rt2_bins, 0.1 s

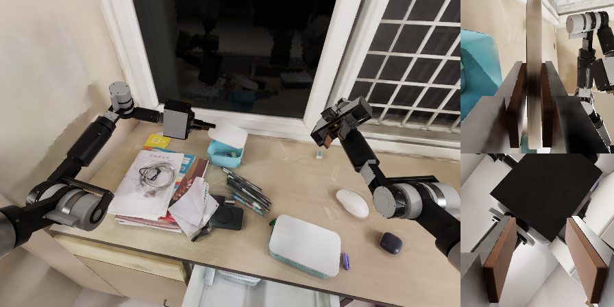R 513 -234 311, -84 50 21, 16 60 -79, 30. L 767 66 156, 2 -97 -25, -16 -25 96, 7. Base. Camera 134 2 629, 72 0 -69, 0 -100 0

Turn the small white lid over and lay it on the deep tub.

0 128 128 128 128 128 128 155 128 130 124 127 131 129 255 128 128 128
